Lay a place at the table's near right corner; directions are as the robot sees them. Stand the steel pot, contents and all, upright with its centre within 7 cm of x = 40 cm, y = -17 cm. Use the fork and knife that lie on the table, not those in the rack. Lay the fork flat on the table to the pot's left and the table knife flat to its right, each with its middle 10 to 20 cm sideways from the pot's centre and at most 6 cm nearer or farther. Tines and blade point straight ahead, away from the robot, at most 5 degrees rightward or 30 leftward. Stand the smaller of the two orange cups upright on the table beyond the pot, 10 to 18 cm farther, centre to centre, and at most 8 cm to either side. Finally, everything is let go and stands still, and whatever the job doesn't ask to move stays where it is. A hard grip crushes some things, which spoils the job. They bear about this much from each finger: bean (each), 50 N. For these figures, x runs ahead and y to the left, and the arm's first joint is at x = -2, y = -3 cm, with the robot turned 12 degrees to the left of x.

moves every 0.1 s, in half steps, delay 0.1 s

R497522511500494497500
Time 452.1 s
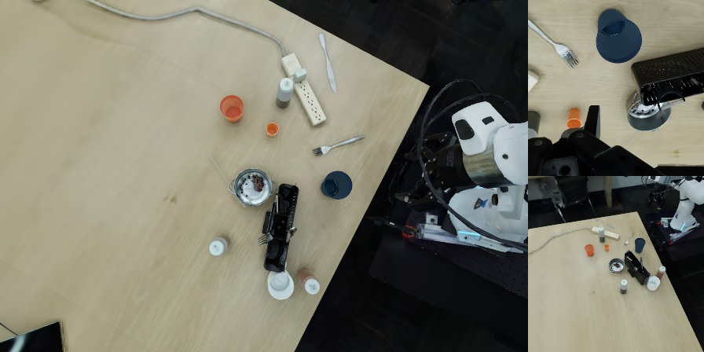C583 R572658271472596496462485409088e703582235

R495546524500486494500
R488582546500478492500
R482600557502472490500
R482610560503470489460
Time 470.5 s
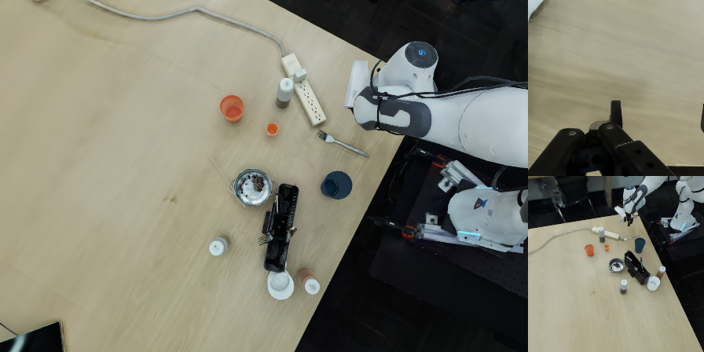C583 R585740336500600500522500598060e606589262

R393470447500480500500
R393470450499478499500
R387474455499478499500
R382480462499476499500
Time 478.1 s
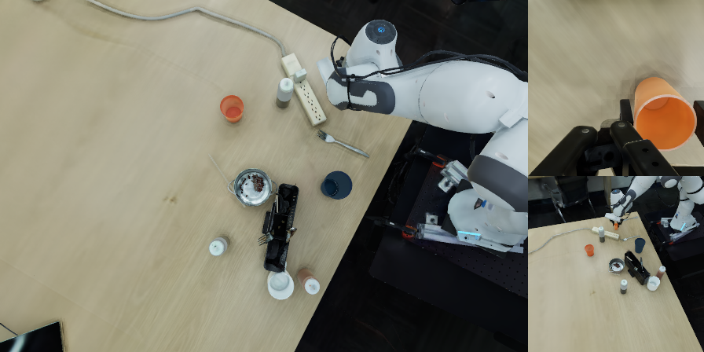C583 R568748354500600500463500593047e599602277

R499502501500500500506
hold
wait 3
R500472500
R500442500
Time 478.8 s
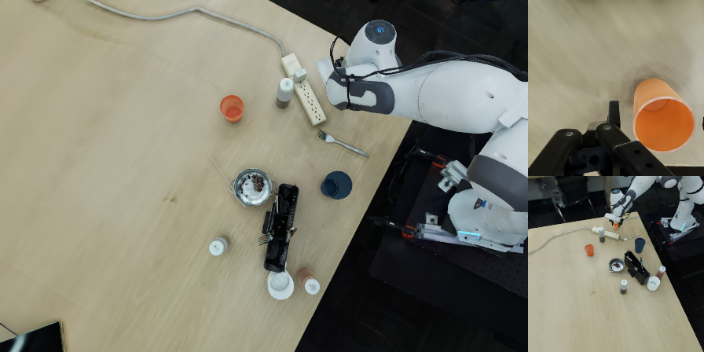C583 R568748354500600500463500593062e599601276

R477428469
R455440440
R428462414499500499470
R420466408497500497470
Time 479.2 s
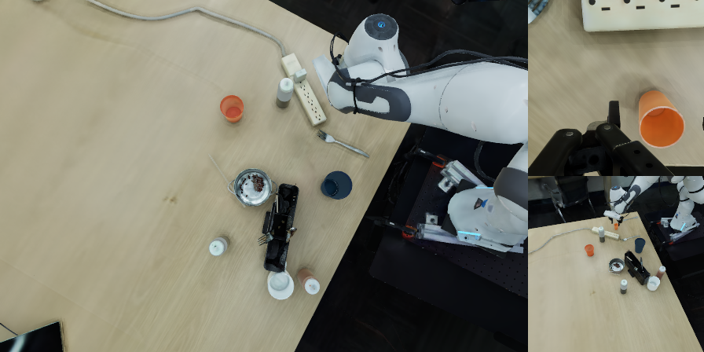C583 R560736347500600499463500593061e603594270

R416466406497500497473
R415466409497502497483
R411476408497502497492
R411480411
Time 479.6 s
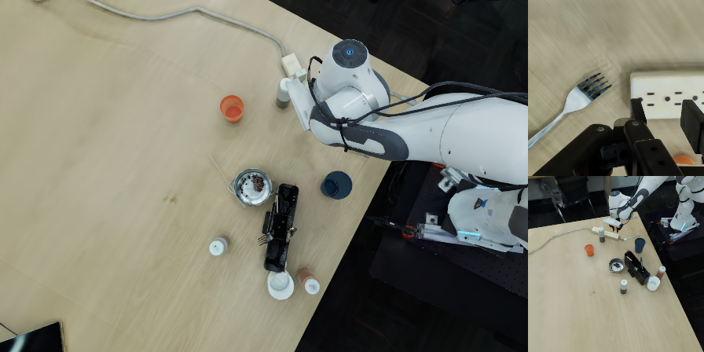C583 R542730327500600498463502593032e602592260

R407484415
R405492413499500499500
R401498414
R400502419497500497500
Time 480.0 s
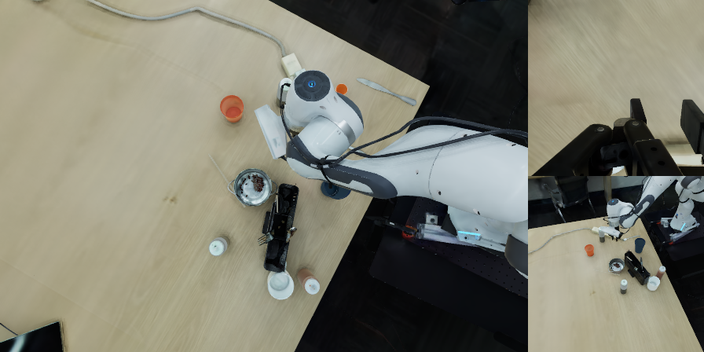C583 R522727308501600497463503593032e599595252

R398512423
R395518426496500496500
R396532430
R398542434
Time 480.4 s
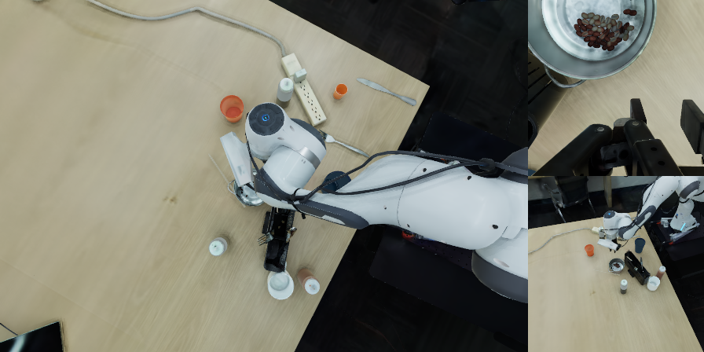C583 R500730292502600495462506593032e591605248

R433544461
R467538482497500500500
R494514500
R496498501
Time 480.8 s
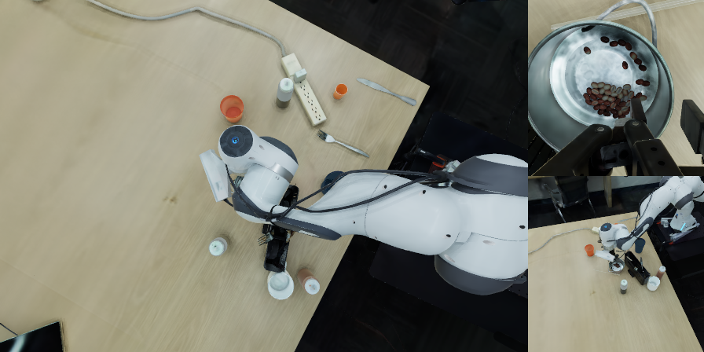C583 R489739284503600494463507593032e585617247

R500496497
R502498496
hold
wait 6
R501518504
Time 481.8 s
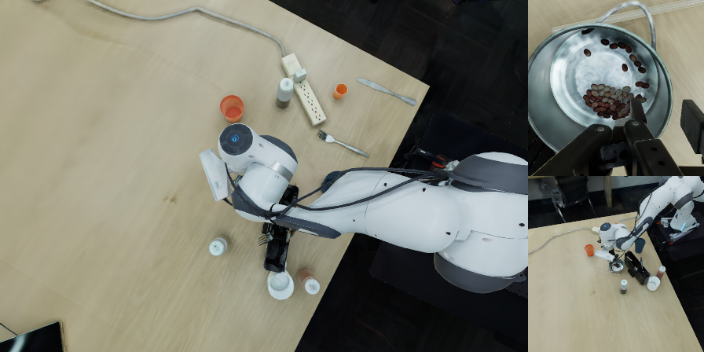C583 R489738284502600493463507592032e584618248

R503536506
R500546506
R494542503
R494524500
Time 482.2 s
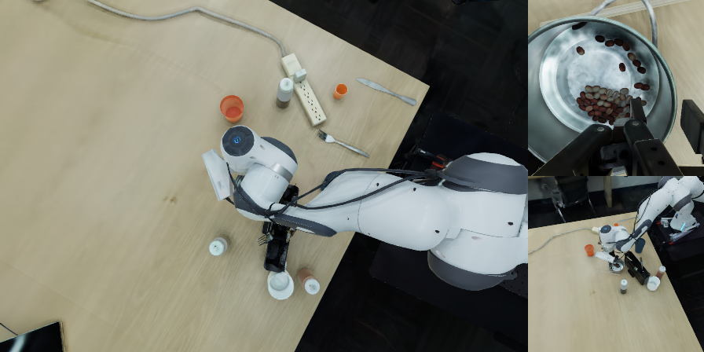C583 R490744285503600494463507593032e583620248

R496518501
R496514501
R494512500
R494506500
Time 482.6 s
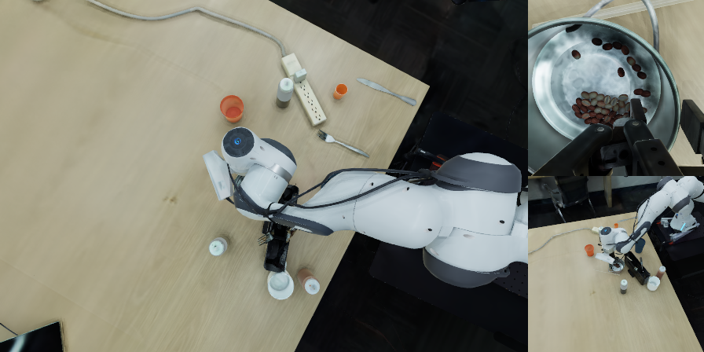C583 R490748285503600494463507592032e582623249

R496502501
R496502501
hold
hold
hold
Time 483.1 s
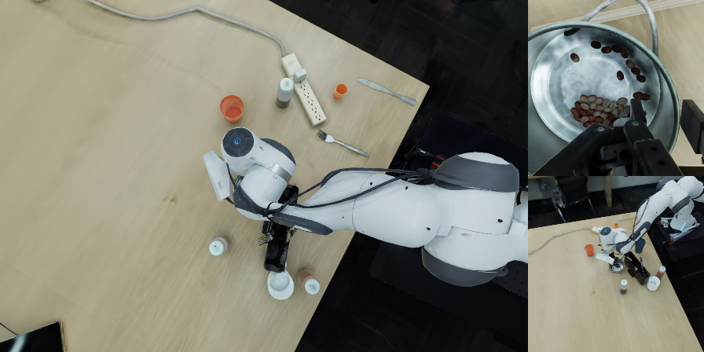C583 R489749285503600493463507592032e582623249

hold
hold
hold
R500500500501502499468
R500500500501502499468
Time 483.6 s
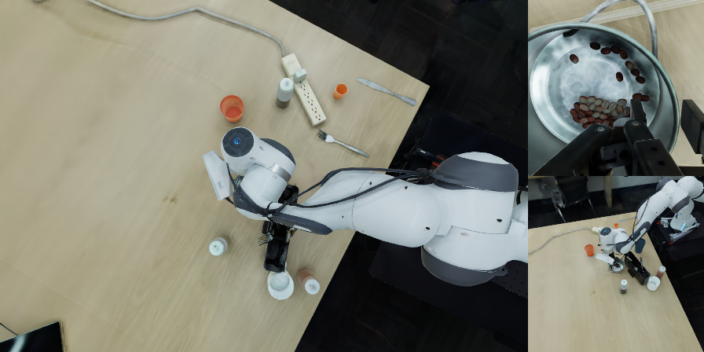C583 R489749285502600493463507592032e582624249

R501500499500500500471
R503500500500500500481
R501486507500500500490
R500474511500500500494
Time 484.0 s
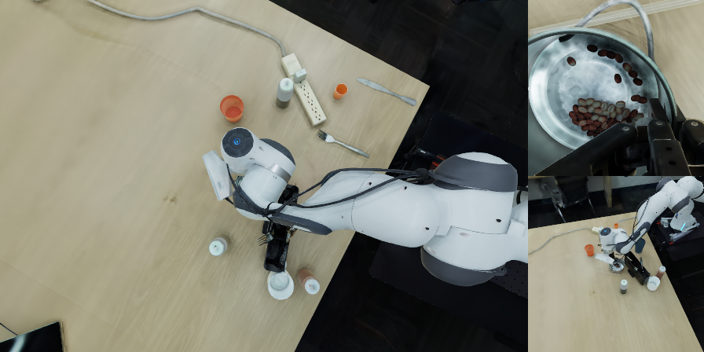C583 R489749285502600493463507593007e582623249

R499460517499500499494
R502456517499500499495
R501474513
R503492503
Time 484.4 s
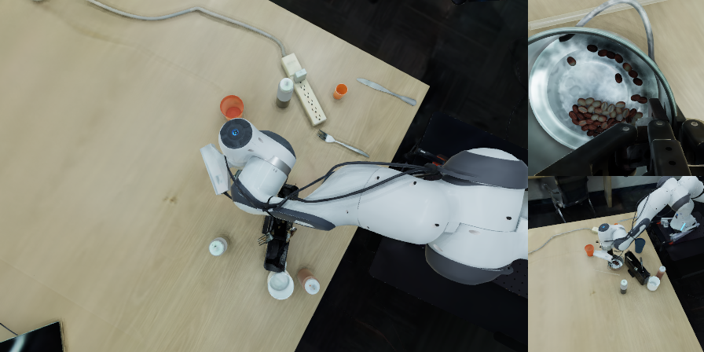C583 R489742289503600493463507593006e583621250

R503504497
hold
hold
hold
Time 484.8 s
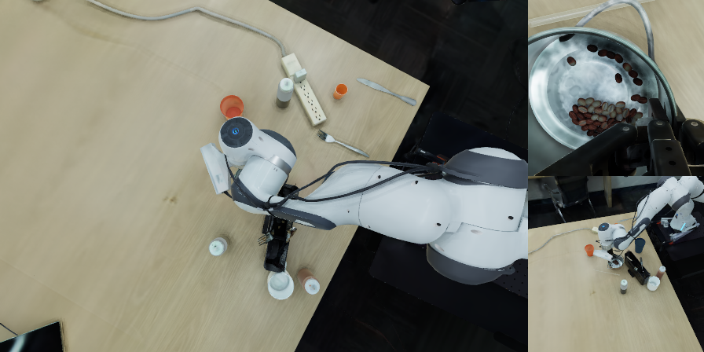C583 R489742289503600493463507593006e584619251

hold
R504474516
R509450530
R533426554
R556422566
R585448571
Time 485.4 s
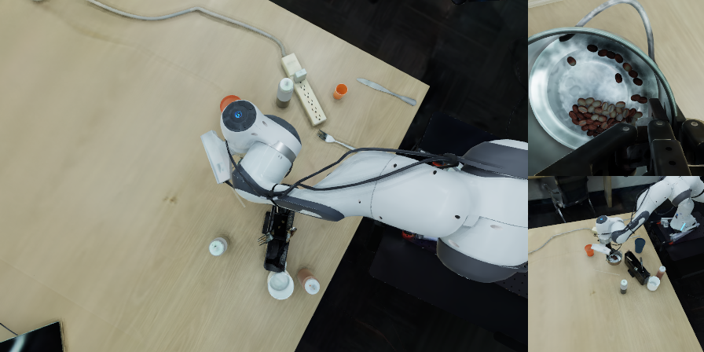C583 R491733295503600493463507593006e586615252

R600468566
R608496560
R608506555
R610514551
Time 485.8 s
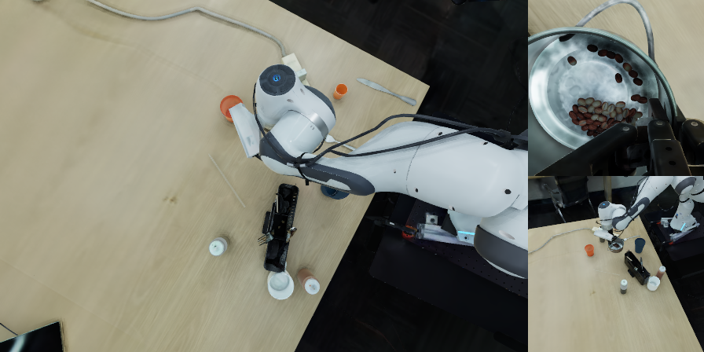C583 R512725311503600493463508593006e595600256

R611518549
R612518546
R612520546
R612518544
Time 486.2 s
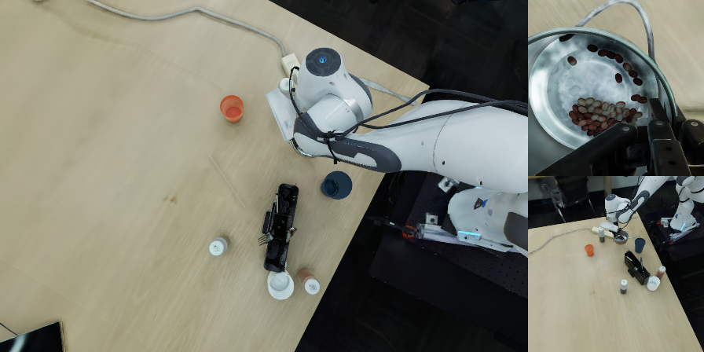C583 R536729322503600493463508593006e602593260

R613518545
R610516545
R612514546
R610518545
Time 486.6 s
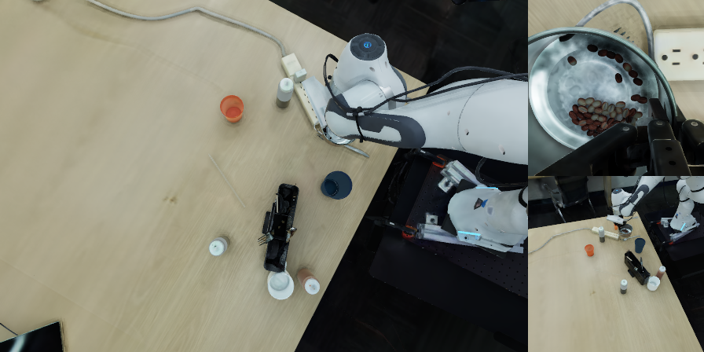C583 R559733331503600493463508593006e608588266

R610522545
R602534542
R595542540
R563548526
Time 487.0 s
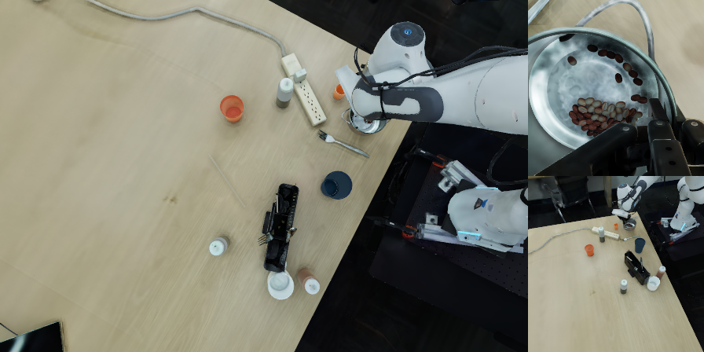C583 R582738341503600493463508593006e611587272

R538548517
R508538506
R504528504
R500518503
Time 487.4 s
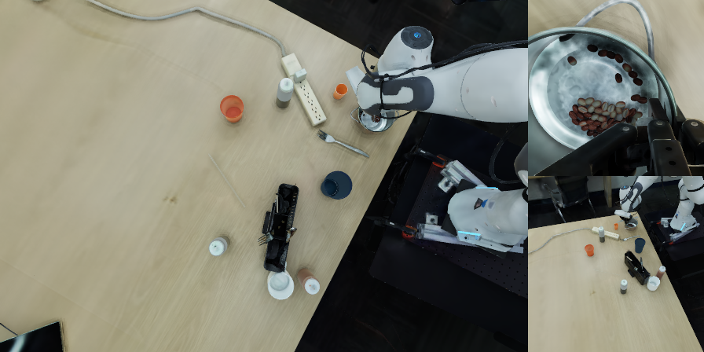C583 R590746343503600493463508593006e609591278

R499512501
R500508503500500500527
R500504503500500500527
R500502503500500500524
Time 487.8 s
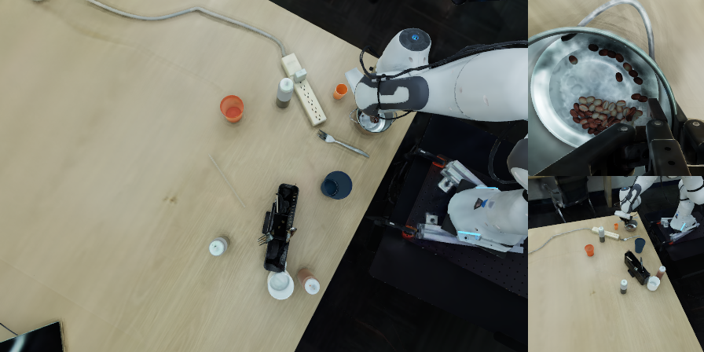C583 R590748344503600493463508593013e608593279

R500502500500500500515
R500502500500500500506
hold
hold
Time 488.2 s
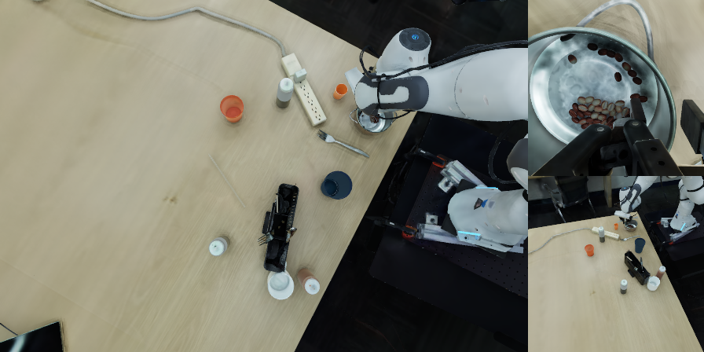C583 R589748344503600493463508593033e608592279

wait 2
R500472500
R500444500
R491402484501500501500
R483384467503500500500
R464400441507502502500
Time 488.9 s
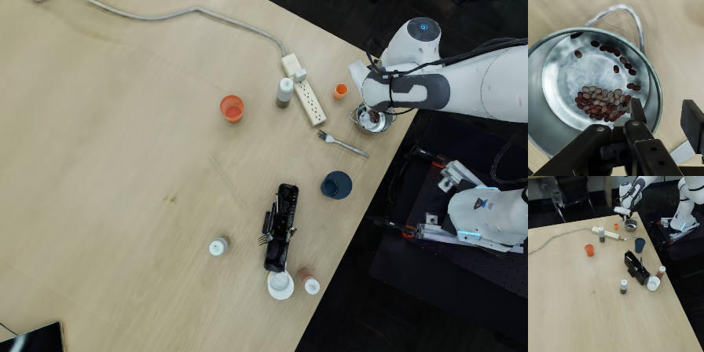C583 R588735343502600494462506592033e615586274

R453424426508502500500
R462460442508500500500
R477478464506500500500
R497492491
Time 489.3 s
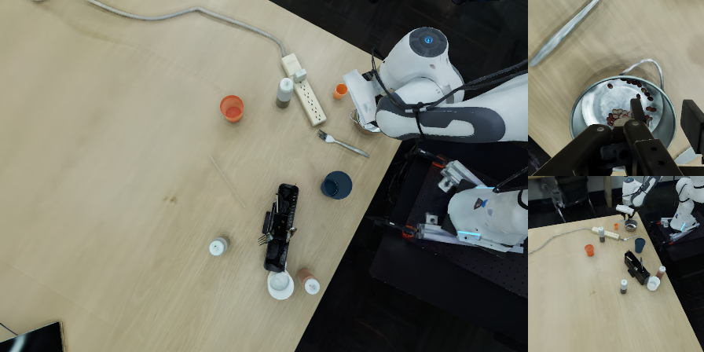C583 R579722331500600499463501593033e627576264

R502496496
R503500497
R503500497
hold
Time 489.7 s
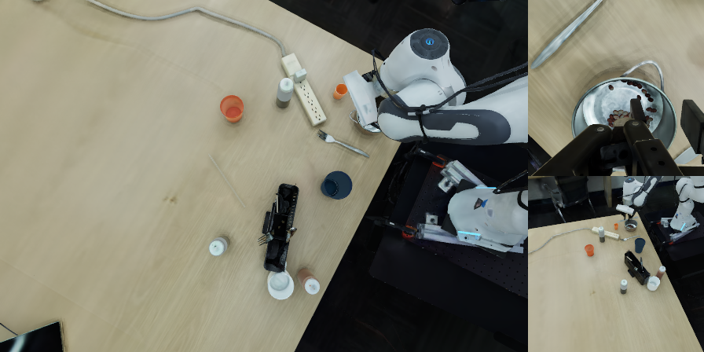C583 R578721331500600500463500593033e629575264

hold
hold
hold
hold
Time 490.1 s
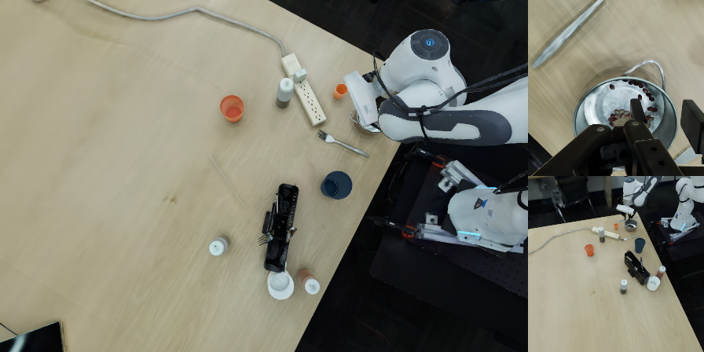C583 R579721331500600500463500593033e629575264

hold
hold
hold
hold
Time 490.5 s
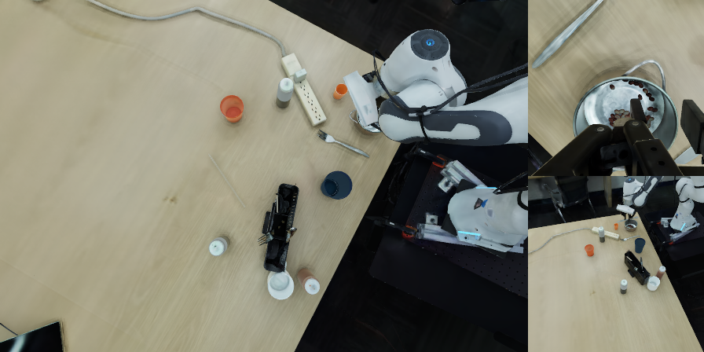C583 R579721331500600500463500593033e629575264

hold
hold
hold
hold
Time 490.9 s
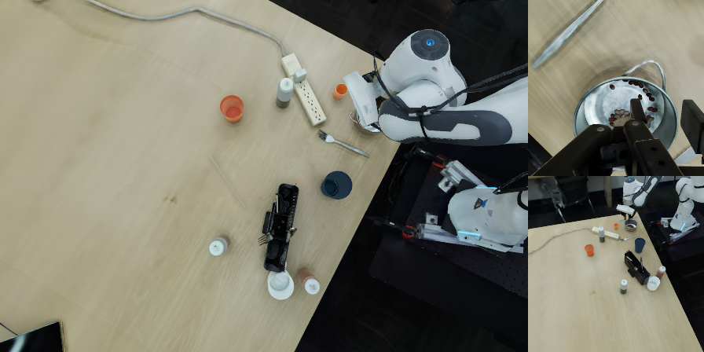C583 R579721331500600500463500593033e629575264

hold
hold
hold
hold
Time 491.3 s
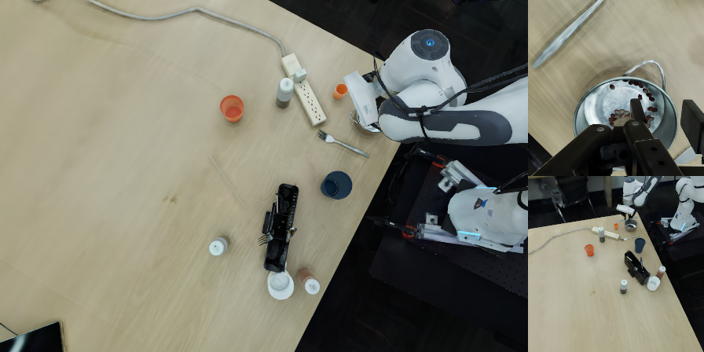C583 R579721331500600500463500593033e629575264

done
